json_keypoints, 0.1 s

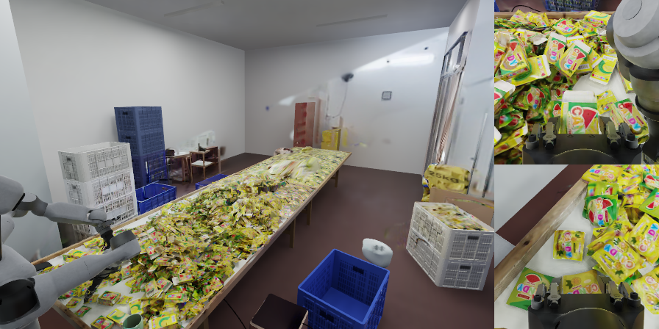R 335 180 18, -30 44 -85, 82 57 1, 52. L 515 119 159, 0 -64 -77, -100 0 0, 55. Camera -165 -1129 1059, 83 50 -26, 52 -86 0
{"right": {"points": [371.3, 127.0, 119.2, 306.1, 159.3, 17.3, 364.8, 200.2, 17.9]}, "left": {"points": [515.1, 195.7, 251.3, 477.5, 118.8, 159.2, 552.4, 118.7, 159.2]}}

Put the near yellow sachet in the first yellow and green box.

{"right": {"points": [368.6, 123.0, 122.6, 300.4, 156.6, 20.8, 371.9, 199.6, 21.3]}, "left": {"points": [515.1, 195.7, 251.5, 498.4, 118.6, 159.5, 531.7, 118.6, 159.5]}}
